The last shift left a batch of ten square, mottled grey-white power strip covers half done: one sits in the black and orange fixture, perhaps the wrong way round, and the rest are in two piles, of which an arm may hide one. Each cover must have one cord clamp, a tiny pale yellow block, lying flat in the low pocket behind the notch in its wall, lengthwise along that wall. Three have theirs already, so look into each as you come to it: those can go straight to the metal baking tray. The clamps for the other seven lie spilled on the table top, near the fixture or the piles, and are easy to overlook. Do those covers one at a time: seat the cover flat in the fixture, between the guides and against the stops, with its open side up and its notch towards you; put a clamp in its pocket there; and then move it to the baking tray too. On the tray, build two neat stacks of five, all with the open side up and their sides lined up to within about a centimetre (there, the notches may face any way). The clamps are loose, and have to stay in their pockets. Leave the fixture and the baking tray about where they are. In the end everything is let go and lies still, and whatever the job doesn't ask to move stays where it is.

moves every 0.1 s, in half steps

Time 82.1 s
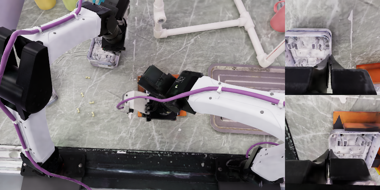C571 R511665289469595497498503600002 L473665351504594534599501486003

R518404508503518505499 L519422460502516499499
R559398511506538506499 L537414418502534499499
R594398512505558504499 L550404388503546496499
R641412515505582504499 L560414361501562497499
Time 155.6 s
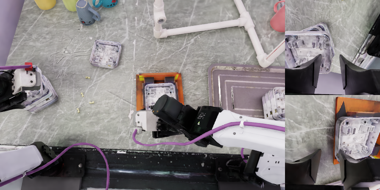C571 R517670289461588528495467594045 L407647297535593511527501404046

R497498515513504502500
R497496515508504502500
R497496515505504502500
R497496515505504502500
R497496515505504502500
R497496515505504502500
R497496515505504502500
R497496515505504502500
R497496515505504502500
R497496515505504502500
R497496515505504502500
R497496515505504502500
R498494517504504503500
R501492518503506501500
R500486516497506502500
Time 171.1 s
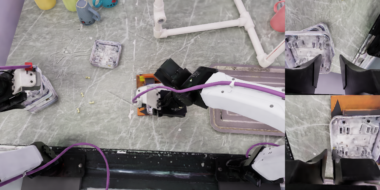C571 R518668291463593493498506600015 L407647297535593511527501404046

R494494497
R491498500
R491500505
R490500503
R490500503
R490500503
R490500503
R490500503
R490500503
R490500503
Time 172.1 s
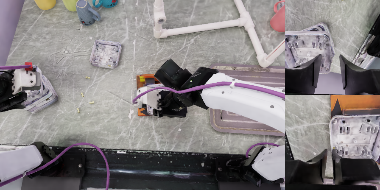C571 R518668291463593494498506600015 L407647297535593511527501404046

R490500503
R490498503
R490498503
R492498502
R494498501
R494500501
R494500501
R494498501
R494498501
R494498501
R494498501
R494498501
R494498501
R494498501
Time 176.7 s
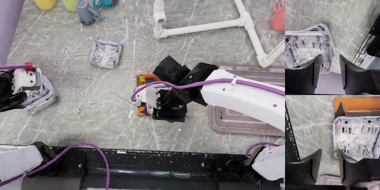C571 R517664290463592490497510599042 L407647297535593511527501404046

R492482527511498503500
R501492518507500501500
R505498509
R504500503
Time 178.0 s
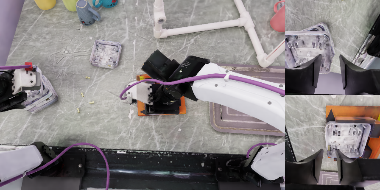C571 R513660295472596496494502600035 L407647297535593511527501404046

R500520484499504441500
R506516483500506438500
R508512486502506437500
R513510486503506436500
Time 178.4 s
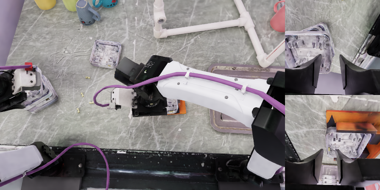C571 R508661294495600498493502600035 L407647297535593511527501404046

R516510484503506436500
R518510483503506436500
R523512483504506441500
R524514486505506447500
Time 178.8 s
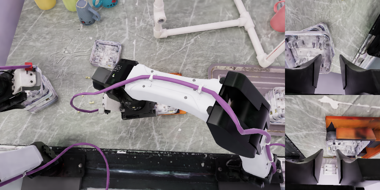C571 R505662294518598501493500600035 L407647297535593511527501404046

R531520485502506455500
R530522488502504462500
R526526490501504469500
R520530491501504477500
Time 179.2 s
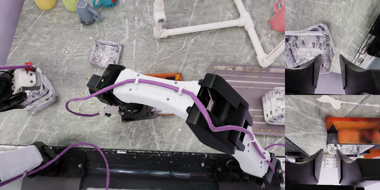C571 R507665293530595502494500600035 L407647297535593511527501404046

R516528491501502481500
R514528492500502484500
R514524492499502487500
R511522491500502488500
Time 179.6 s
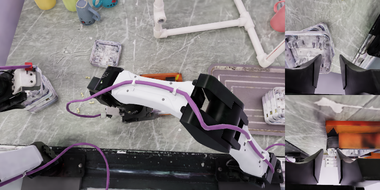C571 R507667293533594501495500600035 L407647297535593511527501404046

R511520491500502488500
R511520491500502488500
R512520493500502488500
R511520491500502488500
R510518494501502490500
R510516492500500491500
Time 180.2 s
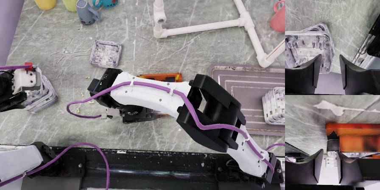C571 R508669293535594502495500600035 L407647297535593511527501404046

R509508495501500493500
R507504496
R507504496
R507504496
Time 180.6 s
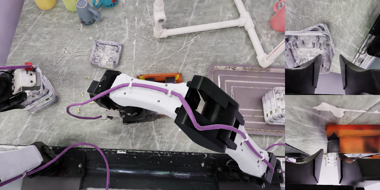C571 R508669293536593503495499600035 L407647297535593511527501404046

R507504496
R505504497
R504504495
R504504495
R503502496
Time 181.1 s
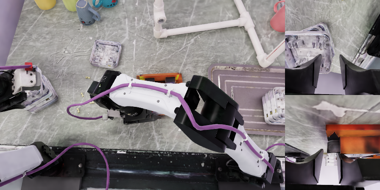C571 R508669292537593503495499600035 L407647297535593511527501404046

R501502497
R501502497
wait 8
R500502500498500501466
R500502500498500501466
R499502498499500503478
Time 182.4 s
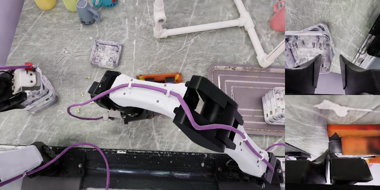C571 R509669292538592502495500600004 L407647297535593511527501404046

hold
R497500502
R495500503
R490500503501502502497
R488500502
R482498501501504502497
R476498502501506502497
R473498501501506502497
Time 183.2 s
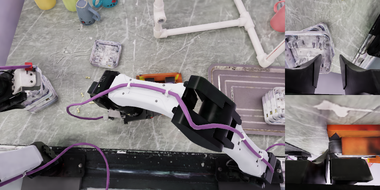C571 R509669292540592501496501600004 L407647297535593511527501404046

R470498503501506506497
R469498501502506508497
R469498501503506510498
R467498502504506511498
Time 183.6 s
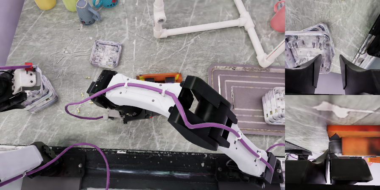C571 R509669292543590500497502600004 L407647297535593511527501404046

R467500502504506511498
R467500502502506512498
R467500502503504514498
R471500502503504514498
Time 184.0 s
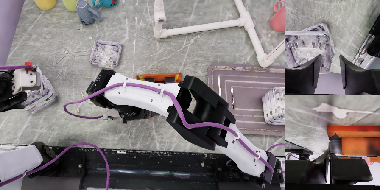C571 R509669292543590499499502600004 L407647297535593511527501404046

R472500504503502514498
R472500504503502514498
R475500505502500512498
R478500505503498510498
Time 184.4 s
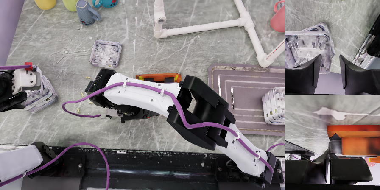C571 R507669291541591498501502600004 L407647297535593511527501404046

R484498504504498507498
R487498505503496505498
R491498505
R494498506
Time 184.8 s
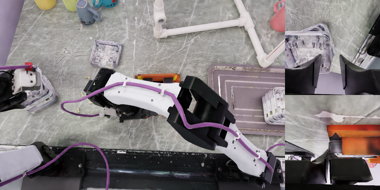C571 R506669291539592498501501600004 L407647297535593511527501404046

R496498505
R498498505
R498498505
R498498505
R498498505
R498498505
R500498504
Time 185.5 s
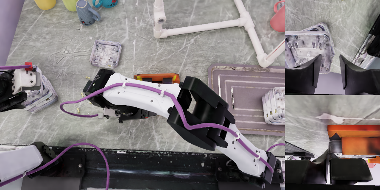C571 R505669291538592499500501600004 L407647297535593511527501404046

R502498503
R502498503
hold
R502498503
R503496501
R503494501501500497498
R502486499502500495498
R501478497501500493498
R510466492499502489498
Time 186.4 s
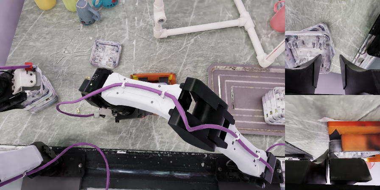C571 R501668292533594501498499600003 L407647297535593511527501404046

R525460488497504483498
R540450485495506480499
R546442484495506480499
R548432487496508484499
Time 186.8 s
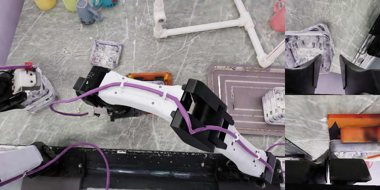C571 R498665293530595503497498600002 L407647297535593511527501404046

R549420489494510490499
R539408492495514503499
R529392495496516514499
R515386503496520525499
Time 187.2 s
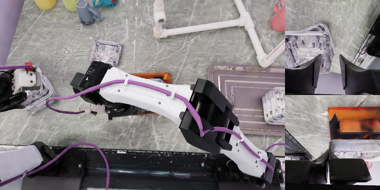C571 R496658293522597503497498600002 L407647297535593511527501404046

R506390506495524532499
R502408512493528533499
R501424513491528533499
R487438514493528536499
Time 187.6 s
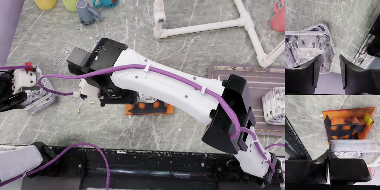C571 R490646297500600504503496600002 L407647297535593511527501404046

R473444517493530541499
R457454526494532542499
R446462535496536546499
R435472543497538548499
